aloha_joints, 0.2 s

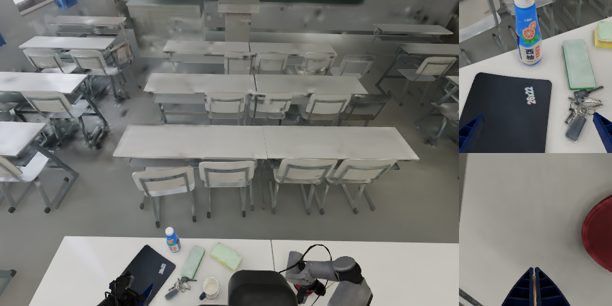R joints -64 -57 101 -93 123 -83 29, 260 -431 46, -15 -61 -78, 74 45 -50, 2. L joints 32 24 56 -124 -89 -77 -36, 237 418 245, 74 -30 -60, -38 -93 0, 102. Camera -65 54 1361, 69 -1 -72, 1 -100 2
[0.562, 0.414, 0.969, -2.157, -1.545, -1.351, -0.623, 1.00, -1.119, -0.991, 1.767, -1.624, 2.139, -1.442, 0.508, 0.02]

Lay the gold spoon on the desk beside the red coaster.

[0.562, 0.414, 0.969, -2.157, -1.545, -1.351, -0.623, 1.00, -1.083, -0.940, 1.780, -1.536, 2.155, -1.402, 0.493, 0.00]
